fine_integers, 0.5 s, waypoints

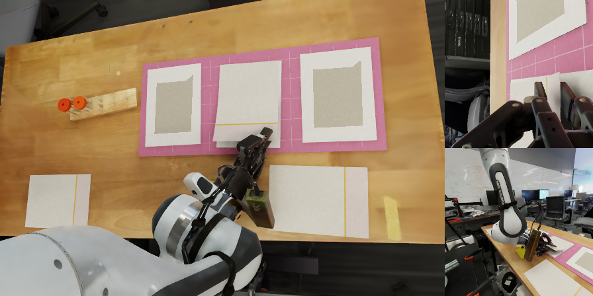R 553 -116 47, 81 -45 -38, -43 -1 -90, 16. Camera 425 -196 706, 15 26 -95, 2 -96 -26
55259,-11589,4659,-13636,18370,-13988,1624

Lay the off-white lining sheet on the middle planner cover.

52803,-11574,4757,-13583,18538,-13962,1548
